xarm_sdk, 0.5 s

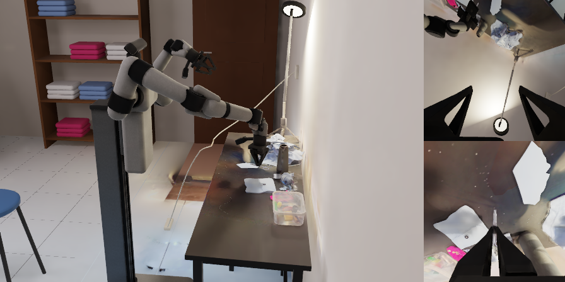R 508 23 60, -1 -2 -100, 41 91 -2, 7. L 278 252 420, 81 1 -59, -31 86 -40, 89. Camera 494 -1752 807, -10 93 -34, 99 11 0
right.set_servo_cartesian([508.4, 23.0, 59.6, -178.6, -0.2, 155.9])
right.set_gripper_position(66)
left.set_servo_cartesian([278.1, 251.6, 420.3, -145.6, 44.3, -135.0])
left.set_gripper_position(841)

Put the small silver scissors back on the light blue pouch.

right.set_servo_cartesian([499.8, -36.4, 66.1, -179.3, -0.3, 134.2])
right.set_gripper_position(20)
